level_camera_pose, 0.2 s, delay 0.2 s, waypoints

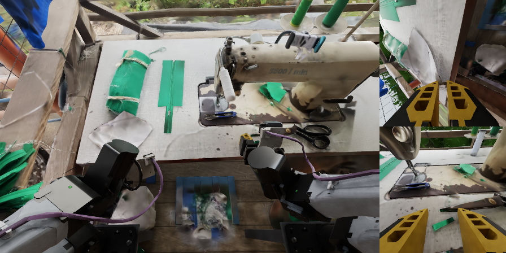R 197 525 242, 3 42 91, 100 -1 -2, 47. L -193 534 173, -13 78 61, 13 63 -77, 9. Camera 566, 0 88 47, 100 0 0
R549631311503542591600499498047 L452633293487578561513563423009

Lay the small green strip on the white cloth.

R549631311503543590600498497049 L452635293491577563511563423000
